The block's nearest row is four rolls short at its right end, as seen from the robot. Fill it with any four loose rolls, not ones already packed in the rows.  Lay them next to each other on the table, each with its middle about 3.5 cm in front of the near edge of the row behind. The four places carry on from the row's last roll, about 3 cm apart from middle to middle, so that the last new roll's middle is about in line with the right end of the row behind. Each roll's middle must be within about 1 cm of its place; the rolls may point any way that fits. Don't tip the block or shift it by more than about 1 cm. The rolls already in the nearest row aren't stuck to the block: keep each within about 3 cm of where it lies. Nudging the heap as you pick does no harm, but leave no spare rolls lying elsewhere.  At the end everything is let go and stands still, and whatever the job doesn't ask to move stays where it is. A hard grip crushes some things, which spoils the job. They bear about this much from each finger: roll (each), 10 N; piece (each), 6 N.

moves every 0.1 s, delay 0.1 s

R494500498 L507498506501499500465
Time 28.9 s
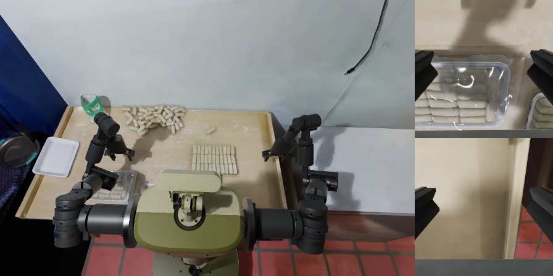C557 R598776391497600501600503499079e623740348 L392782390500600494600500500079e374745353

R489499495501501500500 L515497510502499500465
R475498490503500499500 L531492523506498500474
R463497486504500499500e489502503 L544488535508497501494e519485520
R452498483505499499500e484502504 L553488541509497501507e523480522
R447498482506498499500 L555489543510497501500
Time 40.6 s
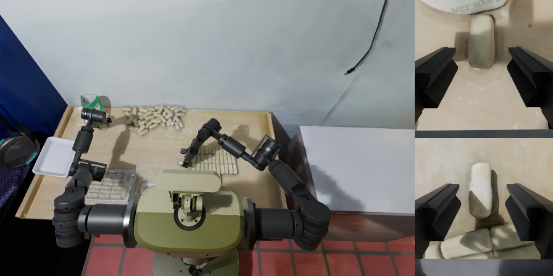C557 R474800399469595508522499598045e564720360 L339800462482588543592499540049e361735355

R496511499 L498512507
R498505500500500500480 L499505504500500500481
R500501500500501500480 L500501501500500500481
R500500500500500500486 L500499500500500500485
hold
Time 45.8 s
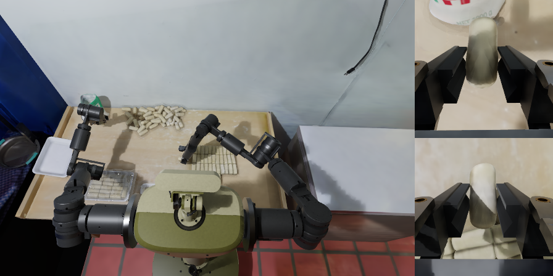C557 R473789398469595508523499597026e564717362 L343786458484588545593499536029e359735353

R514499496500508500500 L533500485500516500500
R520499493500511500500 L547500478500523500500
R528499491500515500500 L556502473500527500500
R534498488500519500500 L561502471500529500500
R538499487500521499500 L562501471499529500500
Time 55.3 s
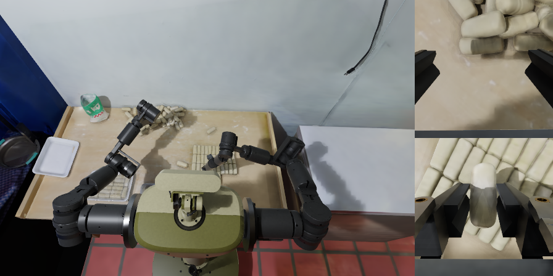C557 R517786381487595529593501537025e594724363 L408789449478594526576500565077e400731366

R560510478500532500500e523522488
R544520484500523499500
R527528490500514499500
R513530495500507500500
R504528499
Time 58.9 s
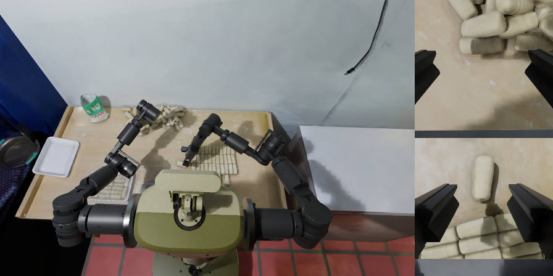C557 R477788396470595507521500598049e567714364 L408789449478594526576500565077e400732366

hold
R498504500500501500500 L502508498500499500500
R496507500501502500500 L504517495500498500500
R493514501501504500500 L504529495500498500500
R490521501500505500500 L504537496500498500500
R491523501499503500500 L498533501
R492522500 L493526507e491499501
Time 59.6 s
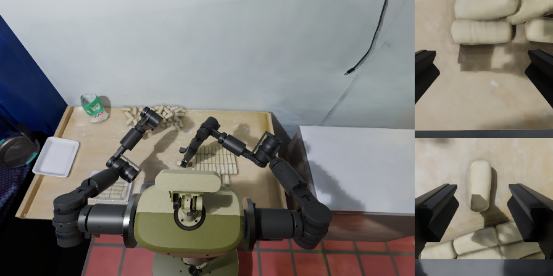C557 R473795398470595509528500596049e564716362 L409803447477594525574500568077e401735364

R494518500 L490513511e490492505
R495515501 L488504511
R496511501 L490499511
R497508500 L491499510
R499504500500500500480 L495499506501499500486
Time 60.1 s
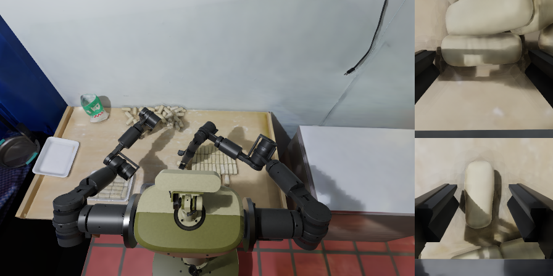C557 R470803398470595509528500596049e561718360 L405807452477594525574500567077e399732366

R500501500500500500480 L499499502501499500486
R500500500500500500486 L500500501500500500489
hold
hold
hold
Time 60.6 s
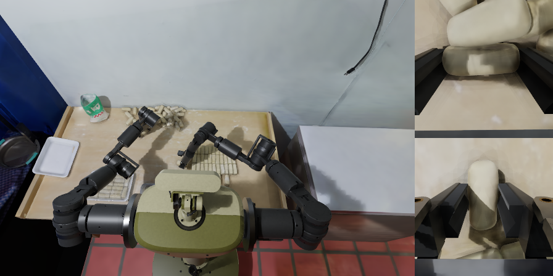C557 R470803398470595509528500596029e560718360 L404806453477594525573500568064e398731366

R500494500 L502492498
R500487500 L504484496
R500476500 L504472496
R500467500 L503462496
R500473501 L502467498
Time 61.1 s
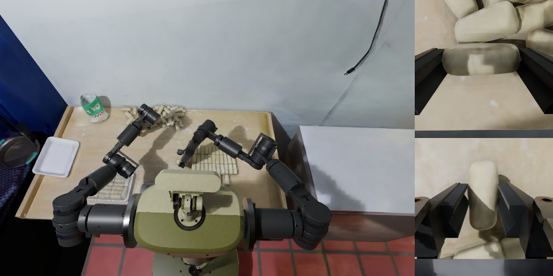C557 R470794397470595508527500596029e561716361 L405795452477594526574500568064e398730367

R500482501e499496501 L501476499e494489506
R500491500e499501499 L500488500e494492504
R500498499 L499496501
hold
hold
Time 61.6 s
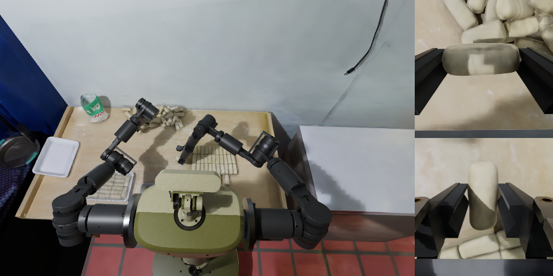C557 R470789398469595509527500596029e562714362 L406789452477594526574499568064e397728368

hold
R508499498500504500500 L505500496500502500500
R517499495500508500500 L511500491500504500500
R537499490500517499500 L523501480500510500500
R553497485500524499500 L533500472500515500500
R565498483501527499500 L541502465499517500500
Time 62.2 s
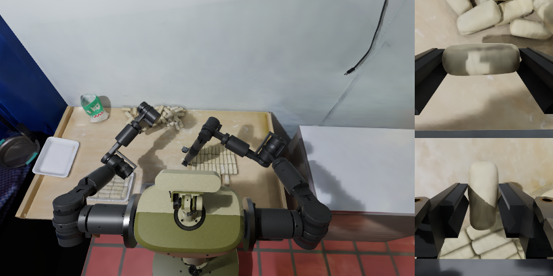C557 R484787393472595515551501586030e575719363 L414788444481594529582499557064e397734365

R568499482501529499500 L545501461499519500500
R569501482501530499500 L548502460500520500500
R569501481500530500500e541520492 L548503460500520500500
R570503481500529500500e538520489 L547504460500521500500e503515489
R569504481500530499500 L547505460500521500500e504512490
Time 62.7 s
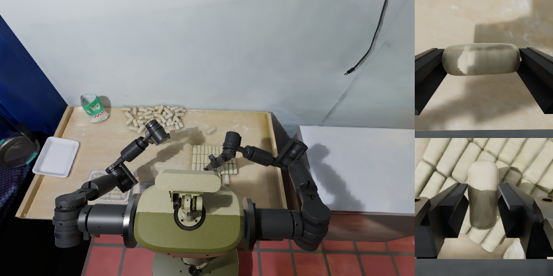C557 R520788382485595528590501544030e599725362 L440789423493594534597499523064e400745357

R568505480500530499500 L546506460499520500500
R567506480500530500500 L547507460499520500500
R548518486500521499500 L547508461500520500500
R529528493500511499500 L547508461500520499500
R512530496500505500500 L533517472500514499500e515517480
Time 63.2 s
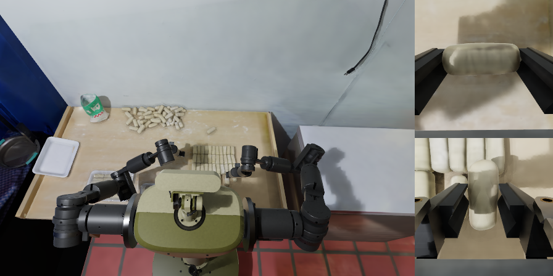C557 R547795374498595531600501501030e614727358 L463793402505594534599500486064e404751351

R504527499 L520526483500508500500e510520477
R495516501 L509528491499503500500
R491507501e492494506 L502524498
R489502502e490490509 L499517500
R488501503 L500511500e507510485
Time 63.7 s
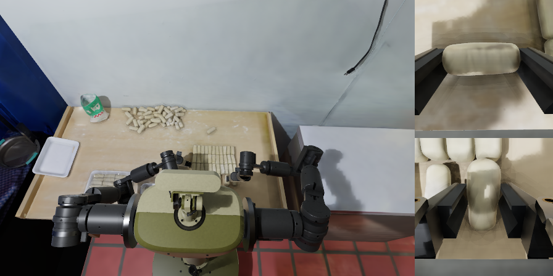C557 R546803374500595531600500500031e615729357 L469805398508594533598499478064e407757344

R494500502500500500507 L500505500500500500514e509508487
R497500500500500500507 L501502498500499500514
R500500500500500500507 L500500500500500500511
hold
hold
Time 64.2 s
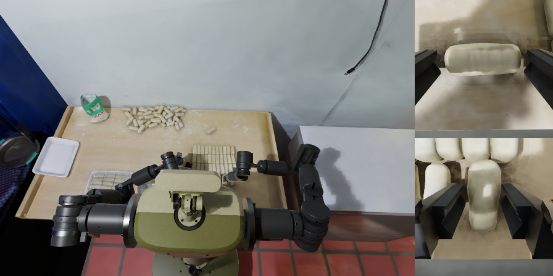C557 R544803374500595531600500500037e613728358 L469806398508594533598499478076e408759341

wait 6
R500496500 L500492500
R500492500 L500483500
R499483500 L495469504501500500468
R499476500 L489459507501501500468e508488513
R486476504500492500507e491477513 L467469520502503500475e485492513
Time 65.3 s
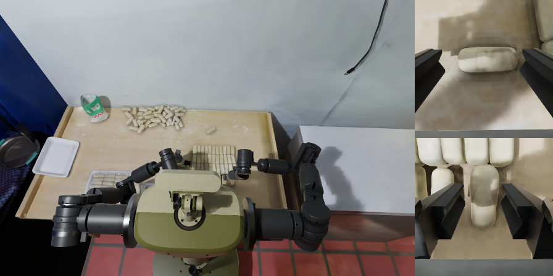C557 R544797374500595531600500500037e612725360 L466794399508594534597500477050e406756345

R473479509500485500507e487475514 L449483530502504499494
R462483513501481501506 L439488535502504500507
R457489513501478500500 L440487535503504499500
R456492513501477500500 L440489535503504499500
R456493513500477501500 L440490534502504499500
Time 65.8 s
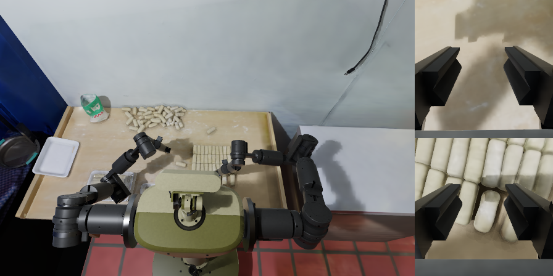C557 R525790380489595530593499537043e604717365 L437787416513592537595500468042e387752349

R455494513500477501500 L440491535502504499500
R455495513501477501500 L439493535502504499500
R455497512501477501500 L439495535503504499500
R455498512500477501500 L439496535503504499500
R455499512500477501500 L439498534502504499500
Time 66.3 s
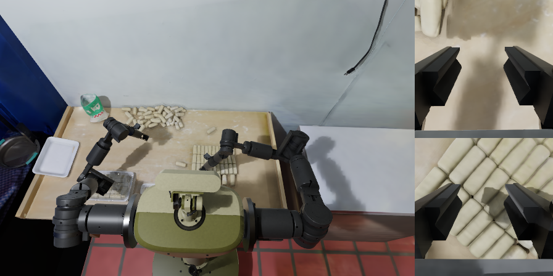C557 R502788388476594523567499574043e592714367 L405784435518590539591500459042e365743350

R455500512500477501500 L440498535502504498500
R455501512500478501500e465504496 L440499535502504498500
R456501511500479501500e462504494 L441499535502504499500
R464502508499482501500 L457502539502502499500
R471501506499486501500 L472505542
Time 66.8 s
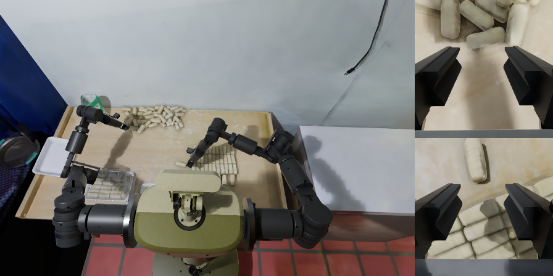C557 R480788395468594512531499595043e577713366 L375784455522588541588500452042e355731353

R480500504500491500500 L488505533
R487500502500495500500 L496503523
R494500501 L500502511
L500499504
hold
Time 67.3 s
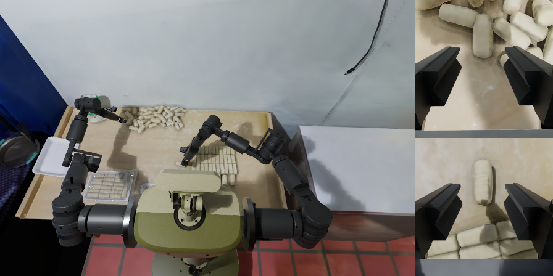C557 R474788396467594508522499598043e569712365 L372786465523588542588500453042e358723360

hold
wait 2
R500502500 L497506494
R499504500 L494513488
R497508501 L490526483
R496512501 L488533480500501500500
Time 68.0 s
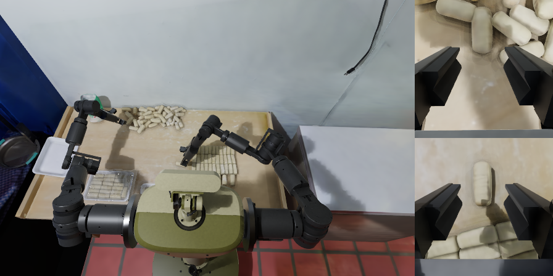C557 R473789397466594509522499597043e568713364 L371791461523588542588500452042e357726358

R495516501 L496532493
R494517501 L504529507
R494517500 L509515514
R494516500 L508505515
R495514500 L508500515
